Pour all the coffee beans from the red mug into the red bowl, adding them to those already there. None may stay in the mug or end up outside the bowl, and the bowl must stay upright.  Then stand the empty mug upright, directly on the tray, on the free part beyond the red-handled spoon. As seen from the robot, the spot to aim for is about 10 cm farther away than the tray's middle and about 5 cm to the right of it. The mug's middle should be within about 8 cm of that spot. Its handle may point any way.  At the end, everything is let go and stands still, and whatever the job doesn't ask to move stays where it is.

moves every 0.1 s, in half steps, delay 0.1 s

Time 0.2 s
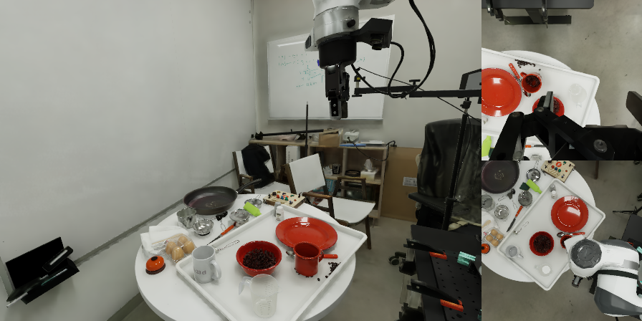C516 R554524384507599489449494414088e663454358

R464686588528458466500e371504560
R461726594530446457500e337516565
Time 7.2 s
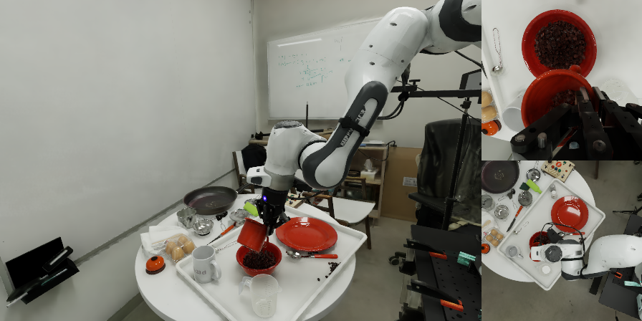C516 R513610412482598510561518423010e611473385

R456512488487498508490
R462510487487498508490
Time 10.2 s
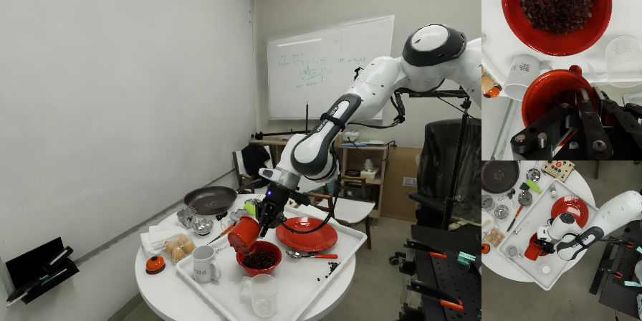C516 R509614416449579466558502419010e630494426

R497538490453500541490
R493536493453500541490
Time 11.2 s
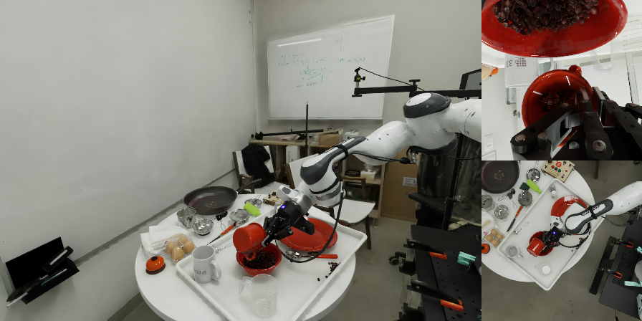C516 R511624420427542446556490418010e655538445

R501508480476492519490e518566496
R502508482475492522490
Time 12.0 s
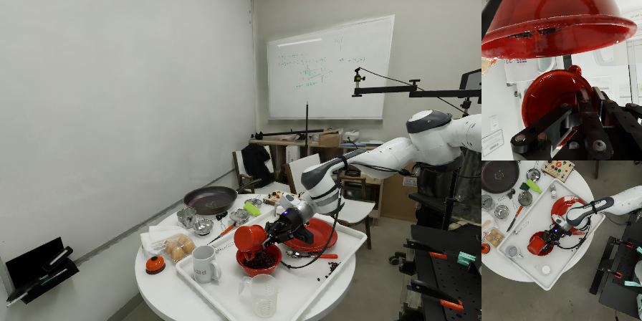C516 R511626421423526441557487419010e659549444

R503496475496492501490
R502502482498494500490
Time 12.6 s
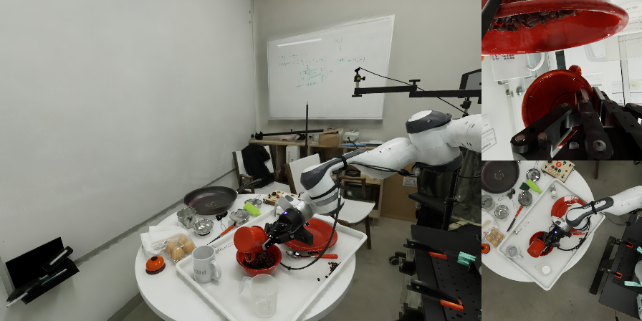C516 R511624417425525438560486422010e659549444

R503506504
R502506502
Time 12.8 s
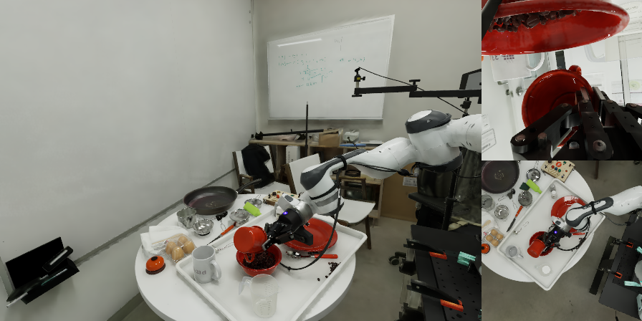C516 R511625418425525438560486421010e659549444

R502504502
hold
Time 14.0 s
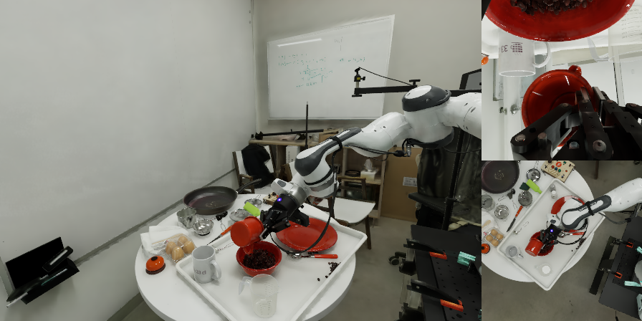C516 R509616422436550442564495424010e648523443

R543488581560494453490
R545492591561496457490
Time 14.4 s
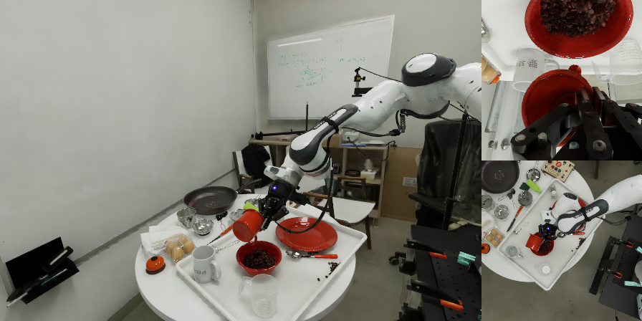C516 R512614432449574456568503427010e638502434

R537486608555496462490
R533484608556496464490
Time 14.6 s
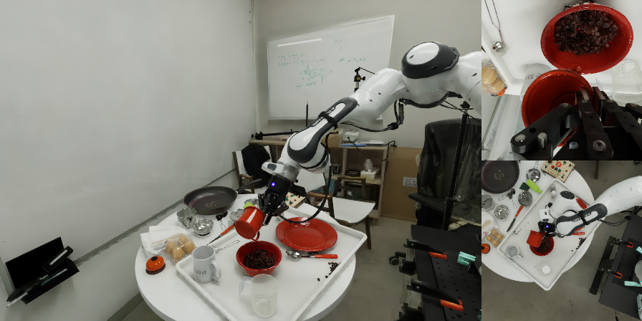C516 R514614439457583466570507429010e633496429

R531484609556496466490
R531486607554496466490
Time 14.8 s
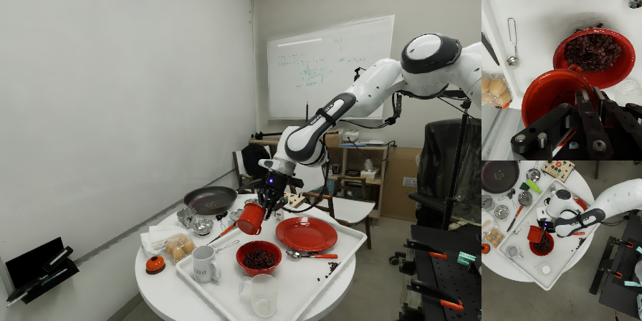C516 R516613447464590476572511432010e629491424

R528490601554498468490
R528494597552498469490
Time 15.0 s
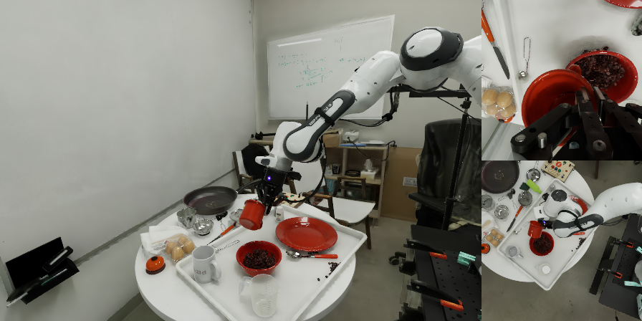C516 R517612454472595488575514435010e624488420

R524498589552498471490
R524500584553498473490
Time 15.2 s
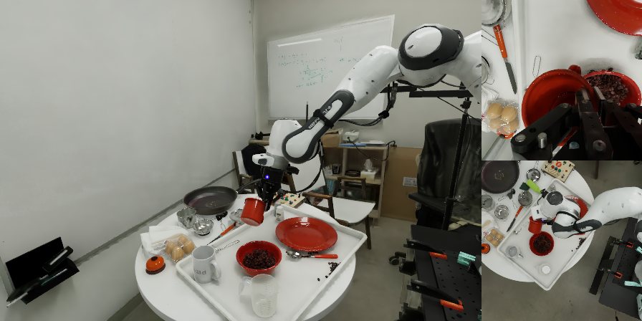C516 R518612460479598500577517439010e620487416

R521508576553496475490
R519516568551496475490
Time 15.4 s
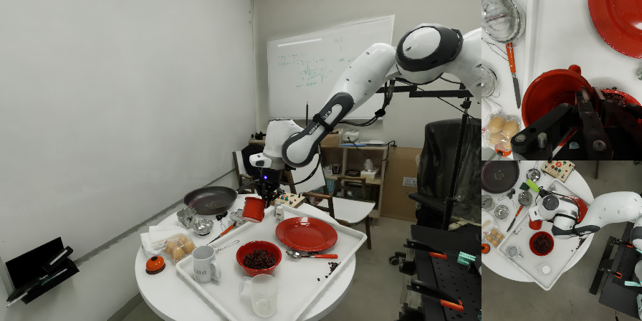C516 R519612466485598513580520443010e616486412

R518532554551496477490
R514546544551496477490
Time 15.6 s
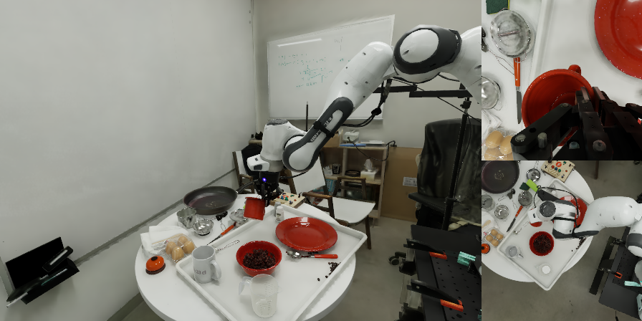C516 R520613470491596526583522448010e612487408

R508568529552496479490
R502588518552496481490
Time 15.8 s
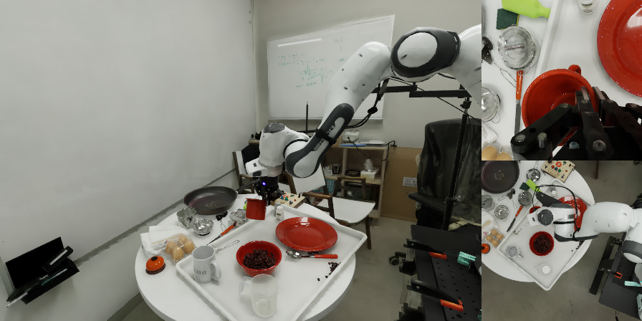C516 R521615472497592538585523452010e607488404

R497604508552494483490
R496612503552494483490
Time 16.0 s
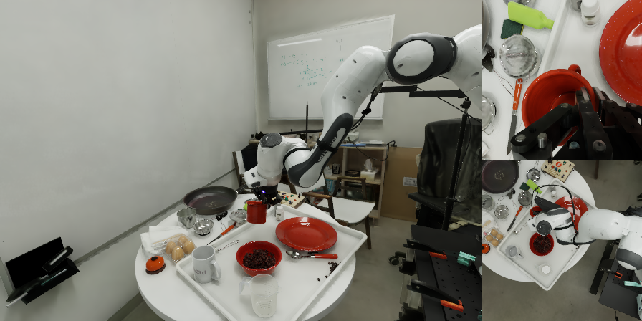C516 R521620472501586550587524457010e601492399

R496602503548494485490
R495590507543494488490
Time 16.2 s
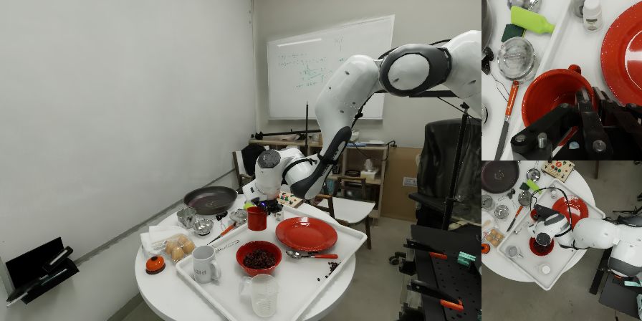C516 R521627471504579561589525462010e594497395

R497572510533496491490
R500562514525496494490
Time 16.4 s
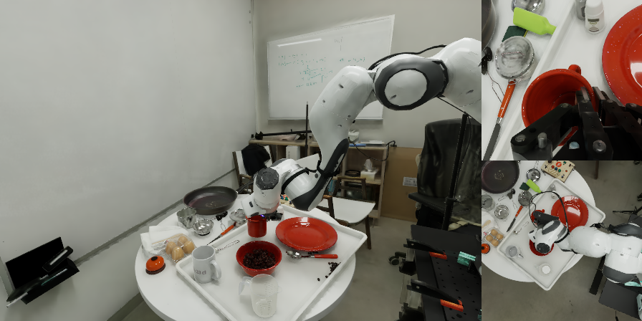C516 R520632470505573568590525466010e590502391

R504552516516498498490
R508546517510498499490
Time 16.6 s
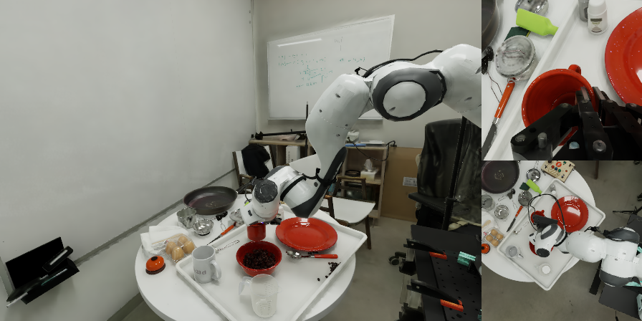C516 R519635471505570572591526468010e588505389

R510540515
R512538513
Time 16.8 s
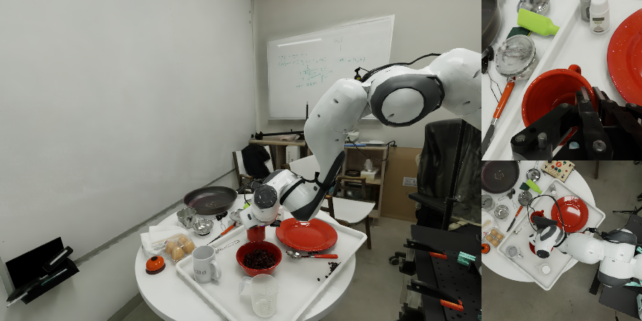C516 R518636471506569572591526469010e587507388

R513532508502500502535
R513528506500502502535
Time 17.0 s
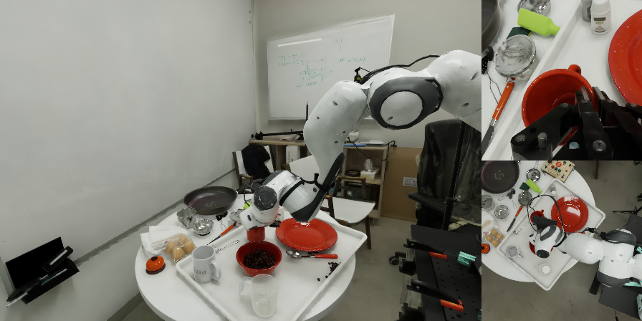C516 R518637472505568573591526469010e587508389

R515522506500502502535
R517520504500500502525
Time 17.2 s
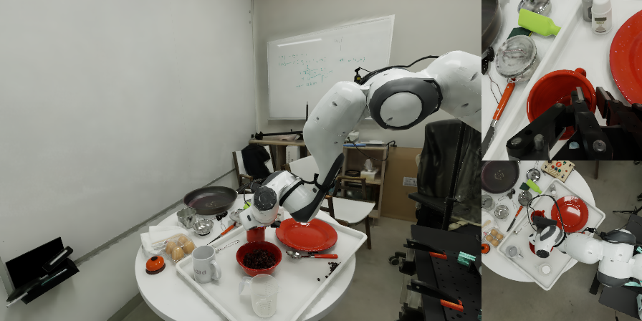C516 R518636472505568573591526469030e586508389

R520508501500500500515
R522496499500500500505
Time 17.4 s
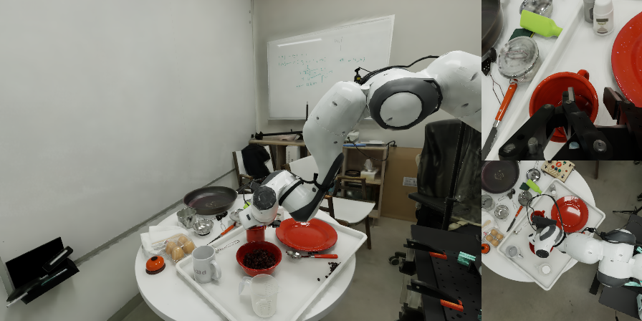C516 R517636473505568573591527469046e586508389

R520462483
R520432467
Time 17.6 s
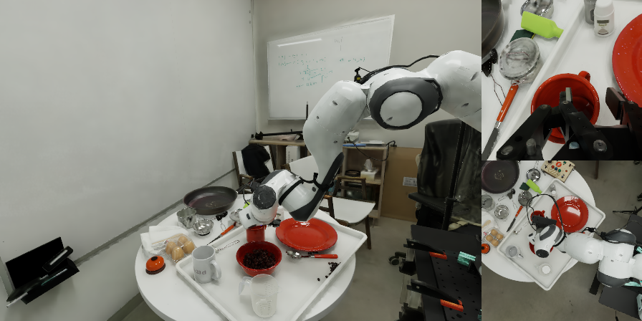C516 R517634473505567574591528469046e587507388

R524408436498500498540
R532398407495500497540
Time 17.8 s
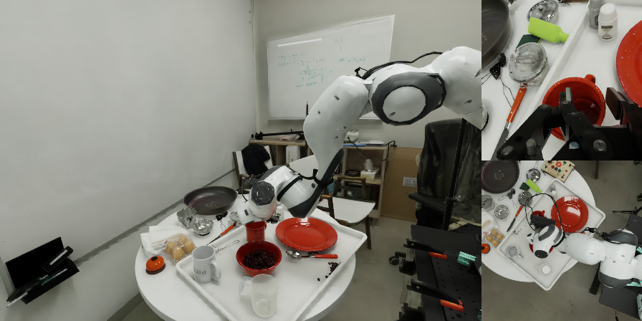C516 R514627472504566575591529470048e588503386

R539430418493500495540
R548468437491502495530
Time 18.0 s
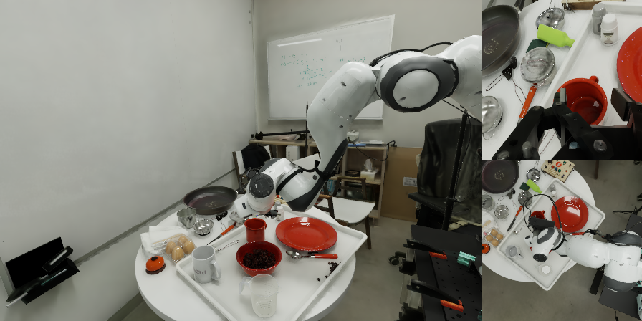C516 R513618466503565576591530470068e590497384

R552502465491502493520
R552524481491502493510
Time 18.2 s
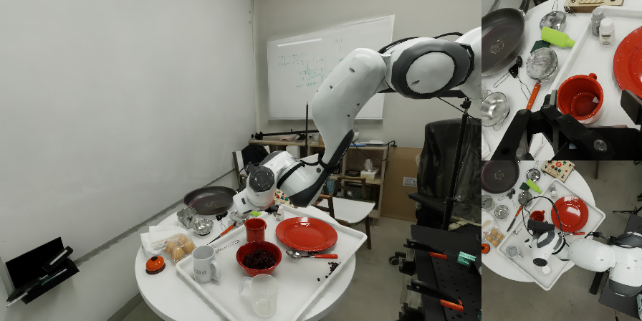C516 R514614463503566575591530470087e592493382

R545530488493502495500
R539530489493502495500
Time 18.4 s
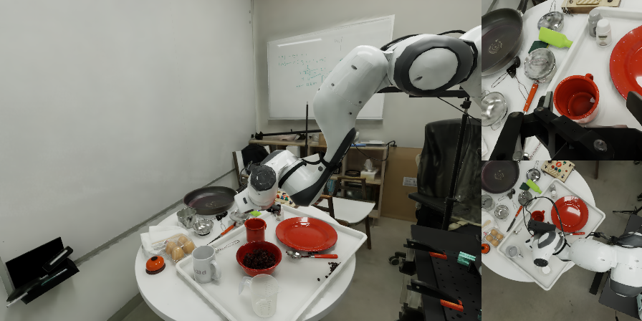C516 R515615462504566575591529470088e592492382

R531522492494502497500
R517512494
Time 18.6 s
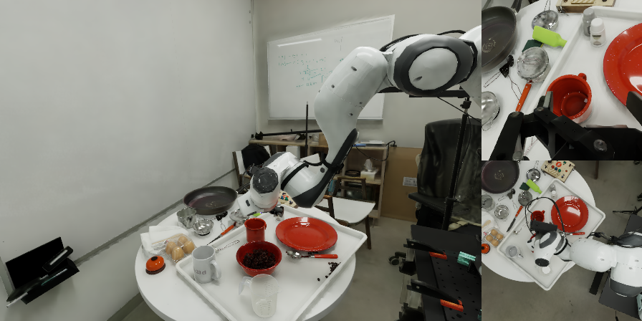C516 R519618462506567574591526469088e593492382

R505502495
R497498496
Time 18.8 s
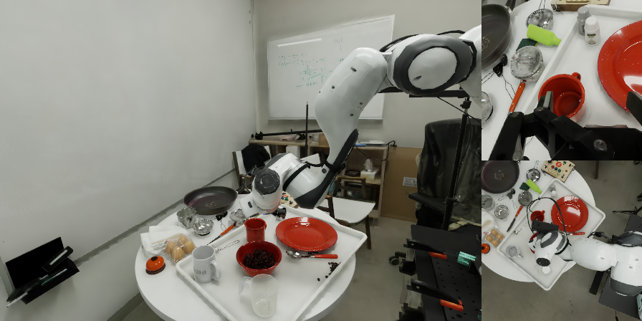C516 R520618462507568573591526468088e593492383

R494498497
R494500499
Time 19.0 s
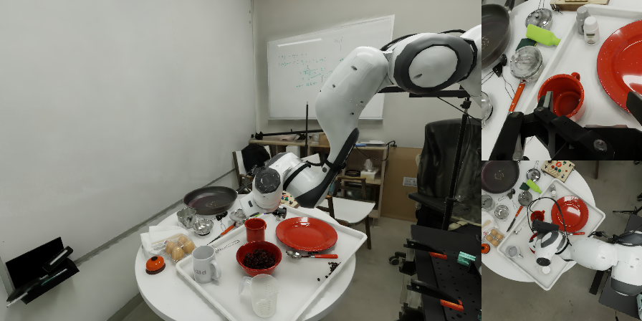C516 R520617461506568573591526468088e593491383

R496502501
R498504500
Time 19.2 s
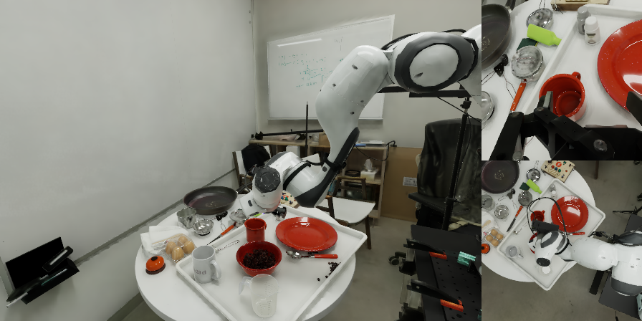C516 R519617461506568573591526468088e593491383

R498504502
R498504502
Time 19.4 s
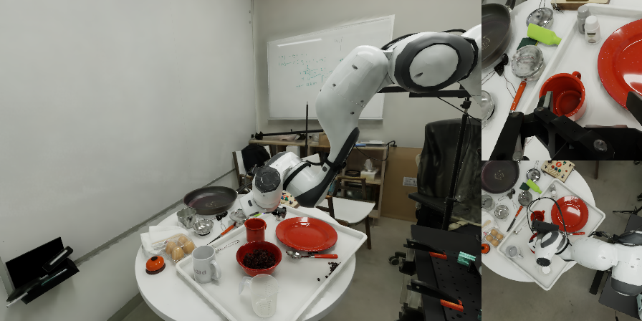C516 R519618461506568573591526468088e593491383

hold
hold
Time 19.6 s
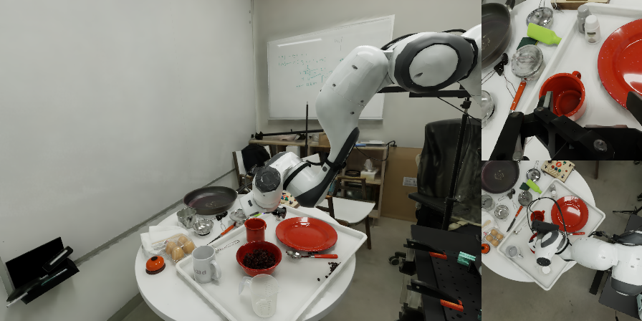C516 R519618461506568573591527468088e593491383

hold
hold
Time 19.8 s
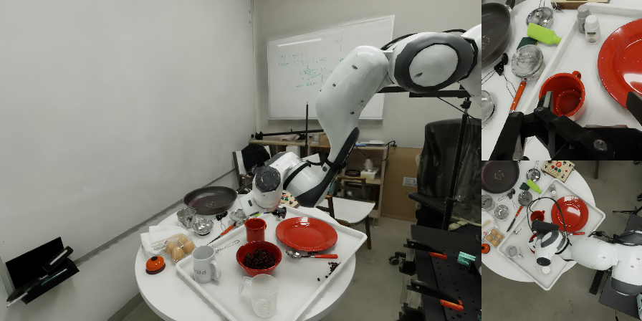C516 R519618461506568573591527468088e593491383

hold
hold
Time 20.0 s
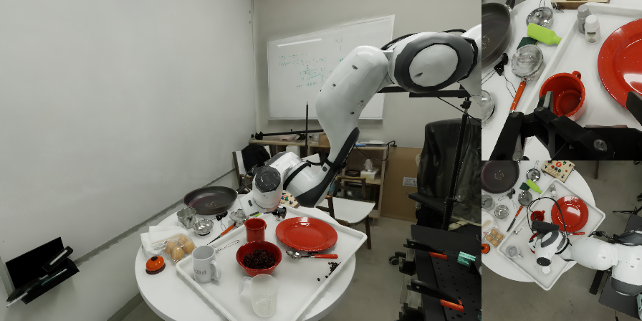C516 R519618461506568573591527468088e593491383

hold
hold
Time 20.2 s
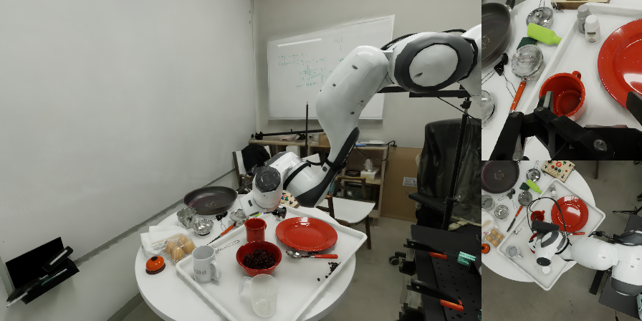C516 R519618461506568573591527468088e593491383

hold
hold
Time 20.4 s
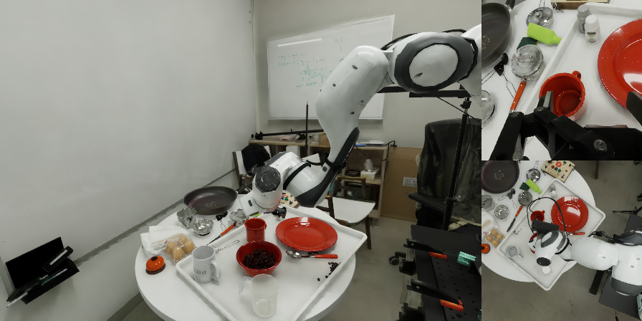C516 R519618461506568573591527468088e593491383

hold
hold
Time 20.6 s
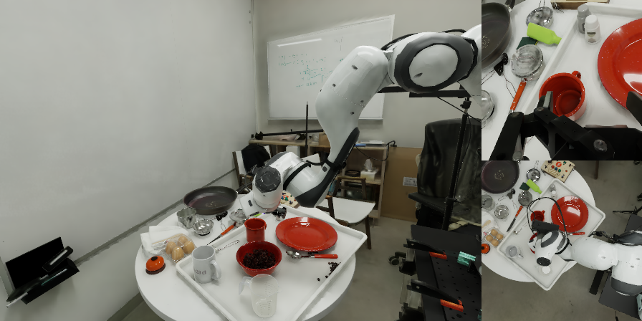C516 R520618461506568573591526468088e593491383

done
